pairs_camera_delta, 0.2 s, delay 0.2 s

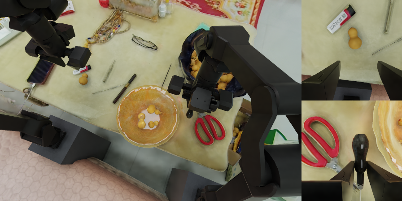R 141 18 515, -9 61 79, -94 -32 14, 14. L -280 -119 528, 0 39 92, 97 24 -10, 50. Camera 568, -1 -38 -92

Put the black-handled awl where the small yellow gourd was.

R: position x=-1 y=-4 z=-6 rotation rx=+0.2 ry=+0.2 rz=+0.5 grip=-7 | L: position x=+0 y=+0 z=+0 rotation rx=+0.0 ry=+0.1 rz=+0.0 grip=-1
